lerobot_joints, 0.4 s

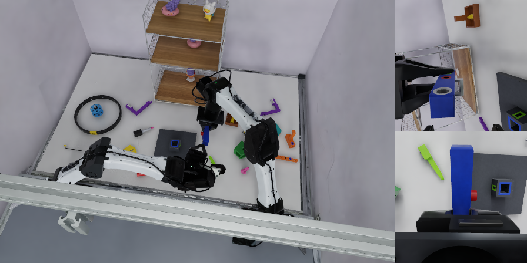R joints 40 117 111 -81 -10 37, 290 -119 156, -7 16 -98, -5 98 17, 22. L joints -88 133 117 -49 -63 32, 173 -113 176, 90 -17 -39, -37 17 -92, 44. Camera -390 -180 1202, 53 7 -84, 15 -99 1
{"right_j1.pos": 39.8, "right_j2.pos": 116.8, "right_j3.pos": 111.4, "right_j4.pos": -81.1, "right_j5.pos": -9.8, "right_j6.pos": 37.3, "right_grip.pos": 23, "left_j1.pos": -88.1, "left_j2.pos": 132.6, "left_j3.pos": 117.5, "left_j4.pos": -49.3, "left_j5.pos": -62.9, "left_j6.pos": 32.1, "left_grip.pos": 45}

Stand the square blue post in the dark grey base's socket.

{"right_j1.pos": 39.8, "right_j2.pos": 116.8, "right_j3.pos": 111.4, "right_j4.pos": -81.1, "right_j5.pos": -9.8, "right_j6.pos": 37.3, "right_grip.pos": 0, "left_j1.pos": -88.4, "left_j2.pos": 132.6, "left_j3.pos": 118.9, "left_j4.pos": -49.0, "left_j5.pos": -66.0, "left_j6.pos": 32.1, "left_grip.pos": 45}
